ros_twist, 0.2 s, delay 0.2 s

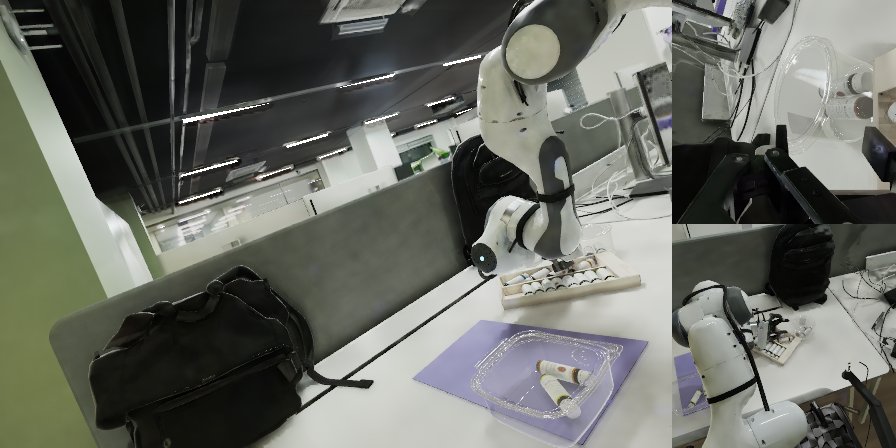R 587 -308 84, 2 -96 -27, -31 25 -92, 60. Camera 63 607 411, 88 -46 -6, -45 -81 -37

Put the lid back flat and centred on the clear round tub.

twist: {linear: {x: -0.002, y: 0.000, z: 0.000}, angular: {x: 0.01, y: 1.87, z: 0.48}}
gripper: {position: 0.060}
